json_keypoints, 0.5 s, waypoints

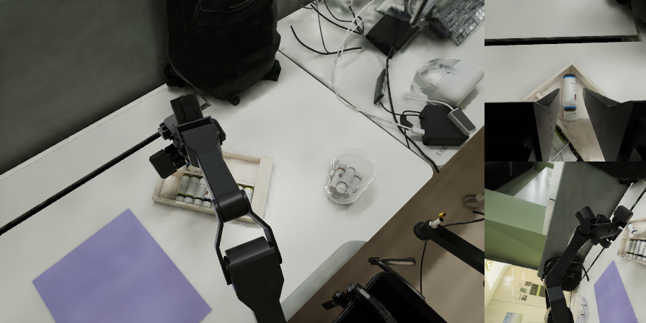R 601 -187 68, 57 -4 -82, -4 -100 1, 29. Camera 155 2 772, 39 -34 -85, -66 -75 0
{"arm": {"points": [533.2, -182.5, 167.3, 602.2, -162.0, 68.1, 600.1, -211.4, 68.8]}}

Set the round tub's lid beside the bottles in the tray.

{"arm": {"points": [490.6, -260.7, 183.4, 568.6, -260.0, 88.8, 541.1, -301.6, 79.4]}}
